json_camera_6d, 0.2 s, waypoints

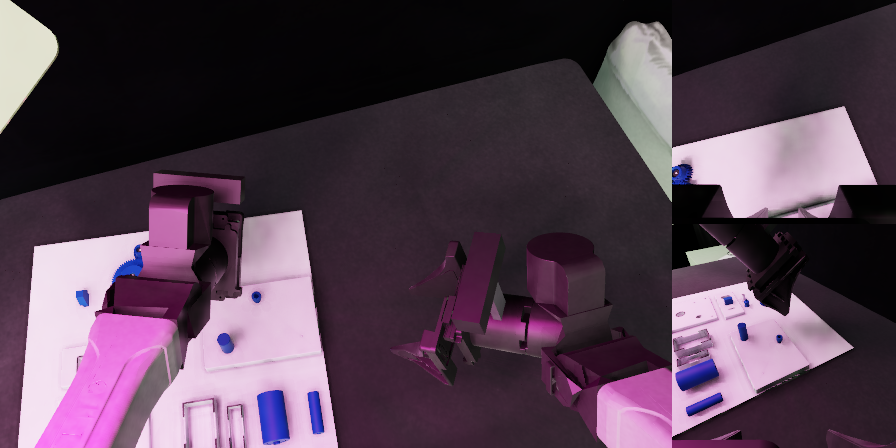R 87 114 687, -86 -8 50, 33 -84 44, 73. L -148 60 753, 4 -24 97, 100 9 -2, 26. Camera 769, 1 -46 -89
{"right": {"position": [0.087, 0.114, 0.687], "rotation": [-0.385, -0.541, -0.748, 0.329, -0.838, 0.436], "gripper": 0.073}, "left": {"position": [-0.148, 0.060, 0.753], "rotation": [0.079, -0.967, -0.241, 0.996, 0.085, -0.017], "gripper": 0.026}}

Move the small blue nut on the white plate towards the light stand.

{"right": {"position": [0.086, 0.115, 0.687], "rotation": [-0.384, -0.543, -0.747, 0.334, -0.835, 0.436], "gripper": 0.074}, "left": {"position": [-0.121, 0.072, 0.733], "rotation": [0.102, -0.966, -0.239, 0.992, 0.116, -0.044], "gripper": 0.027}}
